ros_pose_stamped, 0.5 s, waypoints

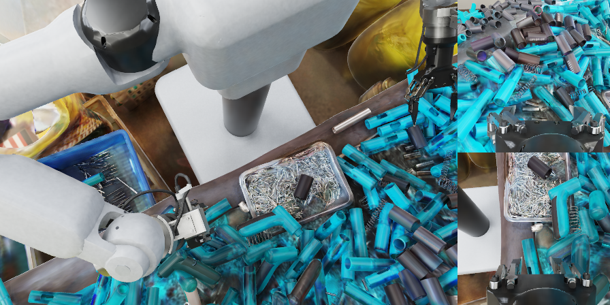R 261 -239 122, 3 36 -93, 100 -9 0, 46. L 298 315 154, 79 -25 -56, -28 -96 3, 88. Camera 274 -195 973, -15 7 -99, 45 89 0
right_pose: {position: {x: 0.2611, y: -0.2390, z: 0.1222}, orientation: {x: -0.726, y: -0.663, z: -0.136, w: 0.124}}
right_gripper: {position: 0.0456}
left_pose: {position: {x: 0.2983, y: 0.3145, z: 0.1538}, orientation: {x: 0.877, y: -0.116, z: 0.460, w: 0.079}}
left_gripper: {position: 0.0878}

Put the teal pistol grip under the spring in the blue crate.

right_pose: {position: {x: 0.3266, y: -0.1602, z: 0.1215}, orientation: {x: -0.724, y: -0.659, z: -0.150, w: 0.139}}
right_gripper: {position: 0.0466}
